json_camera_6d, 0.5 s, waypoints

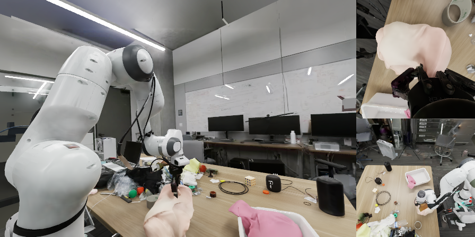R -9 405 752, 4 100 -3, 21 2 98, 22. Camera 519, -5 -100 3
{"arm": {"position": [-0.009, 0.405, 0.752], "rotation": [-0.977, 0.040, 0.208, 0.209, 0.019, 0.978], "gripper": 0.022}}

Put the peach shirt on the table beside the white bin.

{"arm": {"position": [0.025, 0.482, 0.768], "rotation": [-0.978, 0.053, 0.202, 0.204, 0.022, 0.979], "gripper": 0.006}}
